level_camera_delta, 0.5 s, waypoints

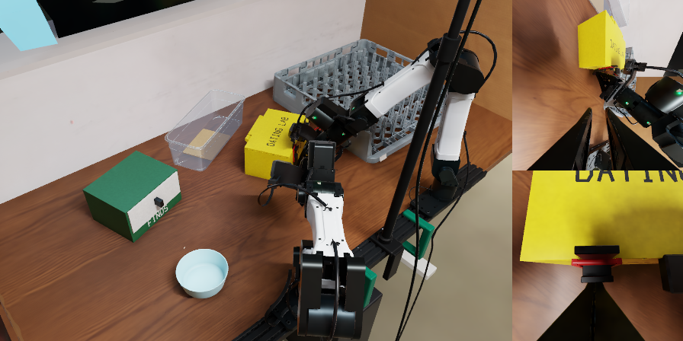R 131 823 979, -54 82 21, 36 -1 93, 0. L 126 725 816, -2 52 85, 19 -84 52, 17. Camera 881, 0 66 75, 100 0 0

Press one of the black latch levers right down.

R497506501500500500500 L500499501500500500501
